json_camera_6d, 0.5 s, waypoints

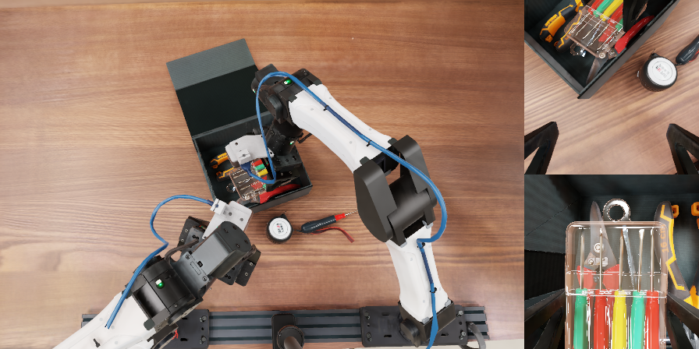R 1 -4 927, -33 60 73, -42 -79 45, 77. L -62 118 818, 24 -21 95, 89 44 -13, 92. Camera 935, 1 -29 -96
{"right": {"position": [0.001, -0.004, 0.927], "rotation": [-0.844, 0.162, -0.511, -0.424, -0.786, 0.451], "gripper": 0.077}, "left": {"position": [-0.062, 0.118, 0.818], "rotation": [0.385, -0.875, -0.294, 0.891, 0.435, -0.127], "gripper": 0.092}}

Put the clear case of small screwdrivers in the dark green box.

{"right": {"position": [0.001, 0.002, 0.928], "rotation": [-0.850, 0.154, -0.504, -0.410, -0.794, 0.450], "gripper": 0.036}, "left": {"position": [-0.062, 0.118, 0.818], "rotation": [0.380, -0.876, -0.296, 0.895, 0.429, -0.123], "gripper": 0.092}}
